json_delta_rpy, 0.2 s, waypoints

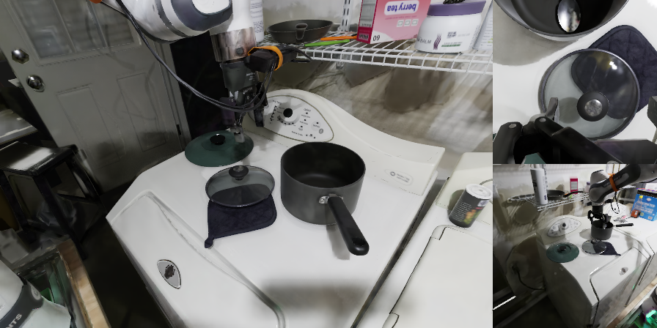R 549 -73 172, 0 -15 -99, -96 -26 4, 88. Camera 200 -460 449, 53 63 -57, 73 -68 -8

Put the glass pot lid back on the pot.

{"arm": {"position": {"x": -22.4, "y": 34.6, "z": -40.0}, "rotation": {"roll": 6.5, "pitch": 2.1, "yaw": -0.9}}}
